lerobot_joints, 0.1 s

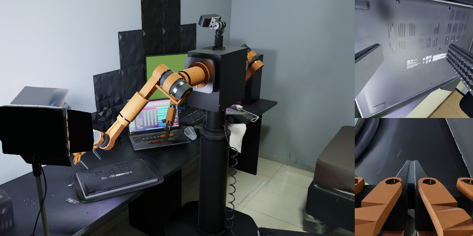R joints 132 -89 -123 -87 48 106 25, 335 -11 90, -6 42 -91, 37 -83 -41, 0. L joints -119 -58 106 -76 -66 108 14, 439 460 92, -24 -46 -86, -39 -76 52, 73. Camera -800 1445 897, 55 -76 -34, -81 -59 0
{"right_j1.pos": 132.0, "right_j2.pos": -88.6, "right_j3.pos": -122.7, "right_j4.pos": -87.0, "right_j5.pos": 48.2, "right_j6.pos": 106.3, "right_j7.pos": 25.2, "right_grip.pos": 0, "left_j1.pos": -118.8, "left_j2.pos": -58.4, "left_j3.pos": 106.4, "left_j4.pos": -75.7, "left_j5.pos": -65.7, "left_j6.pos": 108.0, "left_j7.pos": 14.5, "left_grip.pos": 100}

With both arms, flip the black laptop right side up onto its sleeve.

{"right_j1.pos": 123.6, "right_j2.pos": -94.0, "right_j3.pos": -123.0, "right_j4.pos": -90.7, "right_j5.pos": 43.6, "right_j6.pos": 99.5, "right_j7.pos": 34.9, "right_grip.pos": 0, "left_j1.pos": -120.1, "left_j2.pos": -57.5, "left_j3.pos": 106.2, "left_j4.pos": -68.0, "left_j5.pos": -67.1, "left_j6.pos": 108.1, "left_j7.pos": 23.2, "left_grip.pos": 100}
